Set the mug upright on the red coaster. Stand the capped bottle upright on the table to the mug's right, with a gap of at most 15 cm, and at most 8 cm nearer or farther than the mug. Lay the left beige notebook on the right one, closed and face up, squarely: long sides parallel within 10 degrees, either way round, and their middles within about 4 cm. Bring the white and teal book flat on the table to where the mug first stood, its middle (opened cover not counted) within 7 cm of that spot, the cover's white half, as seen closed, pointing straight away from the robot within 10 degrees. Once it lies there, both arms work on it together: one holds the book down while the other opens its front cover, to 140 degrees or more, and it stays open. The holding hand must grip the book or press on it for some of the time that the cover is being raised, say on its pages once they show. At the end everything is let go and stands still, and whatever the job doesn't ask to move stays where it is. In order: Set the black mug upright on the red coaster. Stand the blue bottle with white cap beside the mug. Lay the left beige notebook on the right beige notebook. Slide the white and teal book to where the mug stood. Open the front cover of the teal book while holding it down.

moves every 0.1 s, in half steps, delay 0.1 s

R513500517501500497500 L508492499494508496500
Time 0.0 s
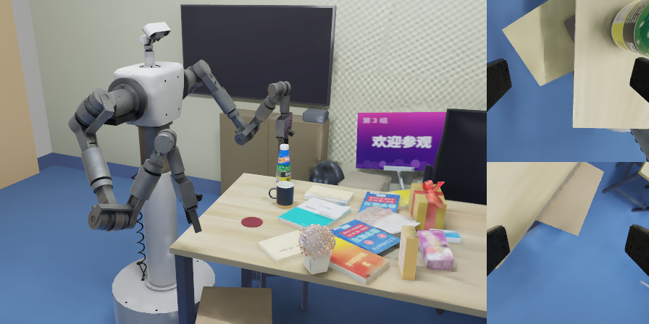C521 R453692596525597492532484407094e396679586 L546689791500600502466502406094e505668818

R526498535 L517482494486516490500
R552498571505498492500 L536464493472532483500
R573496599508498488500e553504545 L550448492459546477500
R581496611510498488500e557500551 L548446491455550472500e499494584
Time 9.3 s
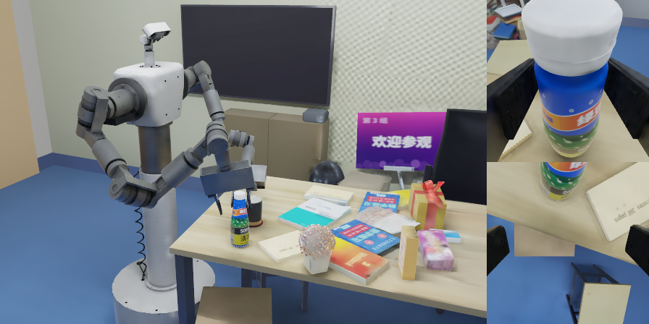C521 R489676598518595527598481501095e417652571 L491684621486547413401501516048e484664766

hold
hold
hold
hold
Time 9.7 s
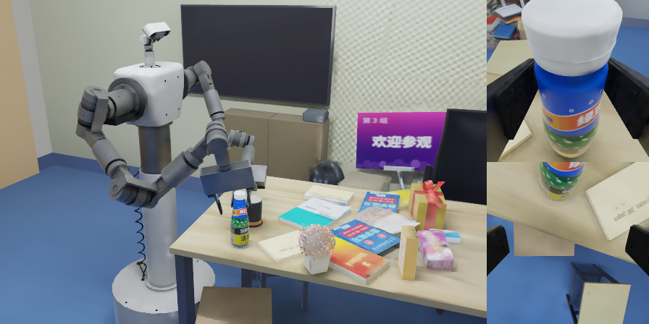C521 R489676597518595527598481500095e417652572 L491684621486546413401501516048e484664766

hold
hold
L500500500500500500540
L500500500500500500540
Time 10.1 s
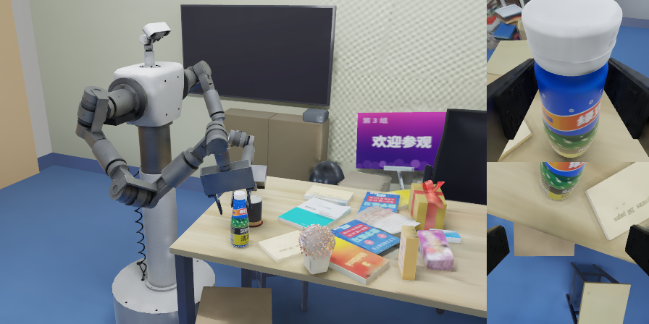C521 R489676597518595527598481500095e417652572 L491684621486547413401501516066e484665766

L502496510500500500527
L502490518500500500506
L511478543500498500500e527510539
L520470567500496500500e534518558
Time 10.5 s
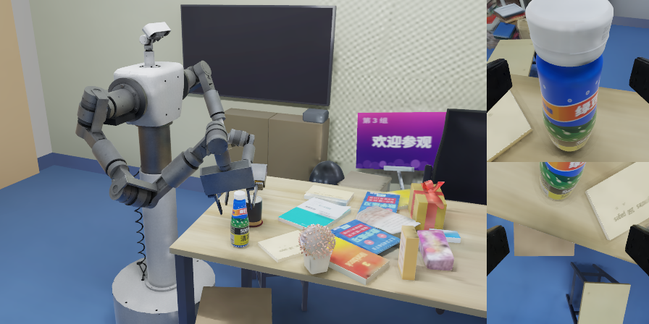C521 R489676597518595527598481500095e417652572 L491682626486546413401499515093e485667770

L557492575502484499460
L586510571504472500460
L607524569504464499460
L619530567504458499460
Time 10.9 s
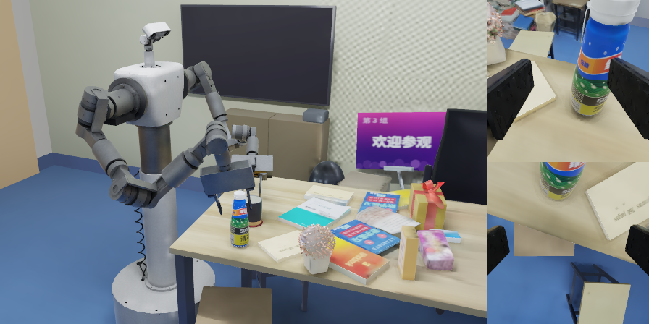C521 R489676597518595527598481500095e417652572 L508681642503548412400500497040e487673781

L621534568504458500460
L621532568504458499475
L621534568506458498500e494516525
L619532569504458500500e505508524
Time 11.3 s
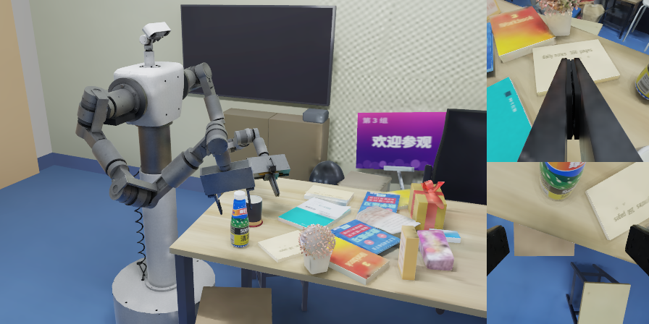C521 R489676597518595527598481500095e417652572 L534689657531551420407500464000e482679787

L622530570504458499500
L621532568506458498500
L619532567504458500500
L619528567504458499500e521486499
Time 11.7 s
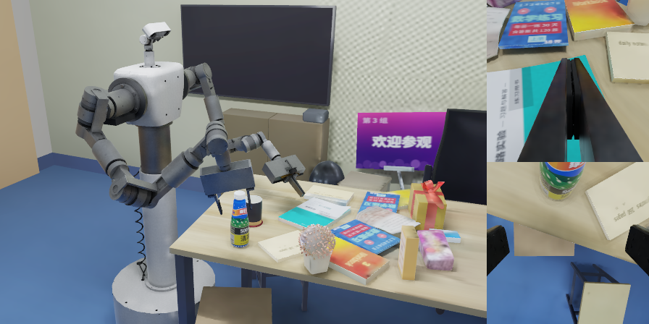C521 R489676597518595527598481500095e417652572 L562696673555554436423502436000e482680788

L620530566504458499500e533478498
L624526570506460498500
L616526566506460498500
L612524561504460499500
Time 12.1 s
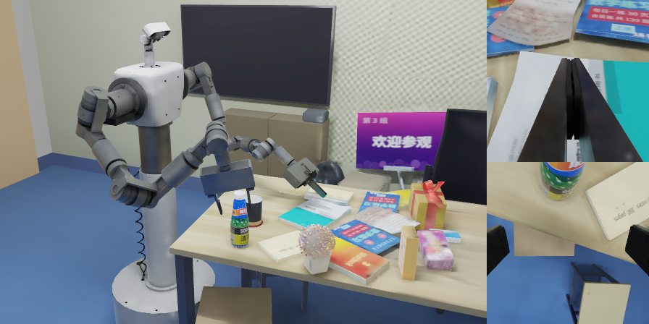C521 R489676597518595527598481500095e417652572 L588704688572556459448505415000e487675785

L580516543502472499500e545458490
L548508527502484499500e547464506
L526500514504494499500
L507498502
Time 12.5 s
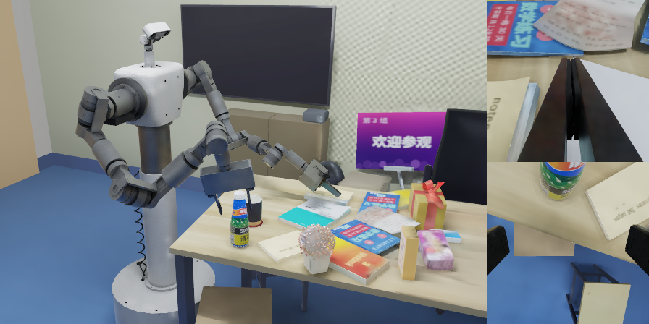C521 R489676597518595527598481500095e417652572 L600707695577556471461506408000e492669782

hold
hold
hold
L512508504
L525518510
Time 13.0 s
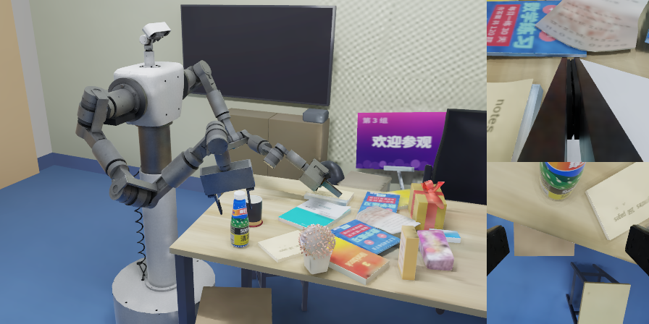C521 R489676597518595527598481500095e417652572 L600707694577556470460507408000e494667782

L541532513
L555546516e538466505
L540550511e532468501
L523546504
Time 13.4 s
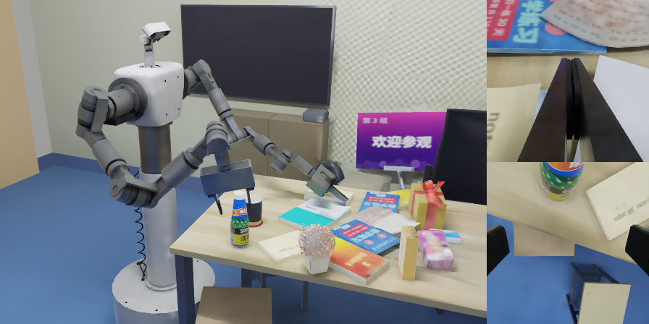C521 R489676597518595527598481500095e417652572 L610716698578556471461506408000e497665783

L490528508
L464510518
L482504521
L503508525e513504529
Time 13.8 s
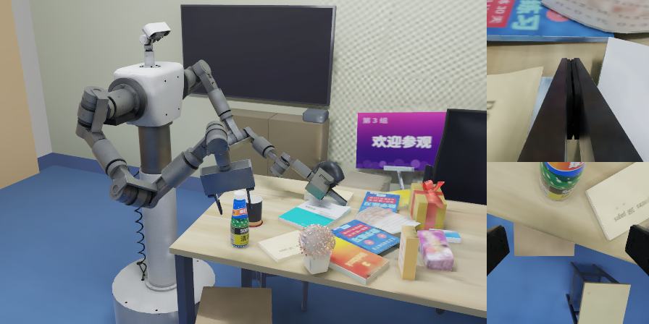C521 R489676597518595527598481500095e417652572 L606721701577556471461506408000e498666786

L522500537496490500500e517496524
L536500551492480496500
L539502560493476498500
L540500562493474498500
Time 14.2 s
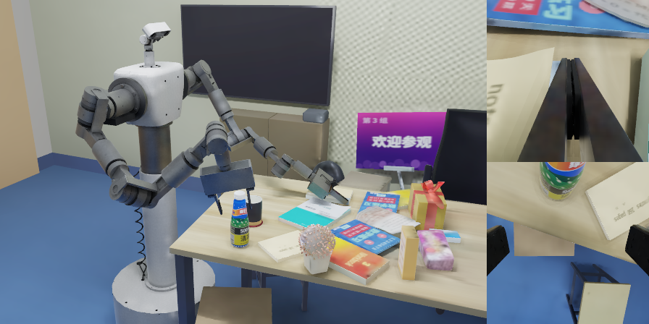C521 R489676597518595527598481500095e417652572 L612721710581554478472502404000e499666789

L535498562493474498500
L528498560496474500500
L520498542498480501500e514484497
L512498526498488501500e515484501
